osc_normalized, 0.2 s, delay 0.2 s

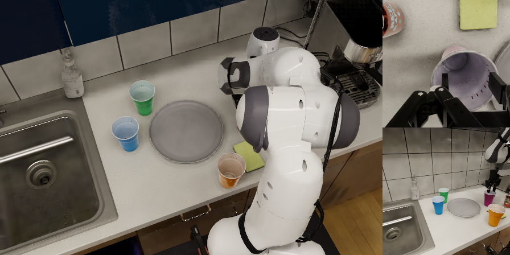R 503 -227 262, -1 1 -100, 0 100 1, 53. Camera -188 245 1427, 50 -19 -85, -35 -94 0

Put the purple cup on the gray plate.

[0.002, 0.001, -0.028, 0.000, 0.000, 0.000, -0.24]
